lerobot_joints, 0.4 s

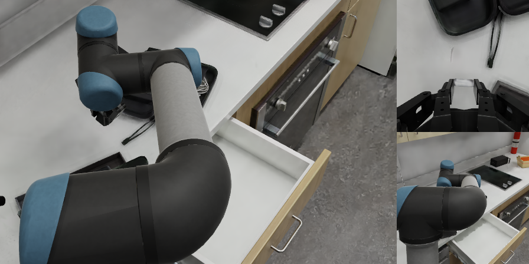R joints -173 -65 84 -115 -83 47, 651 246 93, 8 13 -99, -62 -77 -15, 30. Camera -118 38 952, 64 -1 -77, -2 -100 0
{"j1.pos": -172.8, "j2.pos": -64.9, "j3.pos": 83.6, "j4.pos": -114.6, "j5.pos": -83.4, "j6.pos": 46.5, "grip.pos": 35}

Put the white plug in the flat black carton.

{"j1.pos": -170.5, "j2.pos": -76.2, "j3.pos": 98.3, "j4.pos": -106.7, "j5.pos": -72.3, "j6.pos": 65.5, "grip.pos": 0}
